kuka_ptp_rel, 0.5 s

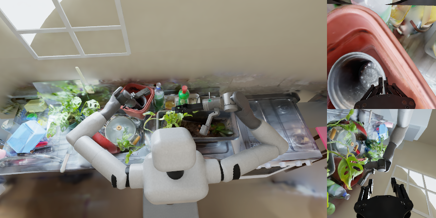R joints 66 70 -37 -123 14 -37 47, 295 -33 439, 11 93 -36, -22 38 90, 46. L joints -89 50 94 -91 -63 58 -28, 506 171 127, 26 -32 -91, -82 -57 -4, 4. Camera -160 48 1242, 50 -2 -87, -6 -100 -1

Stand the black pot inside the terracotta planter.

R: GRIP(46.4)
L: PTP_REL {A1 -0.20, A2 0.04, A3 -0.07, A4 -0.07, A5 0.01, A6 0.02, A7 -0.01}
L: GRIP(19.9)
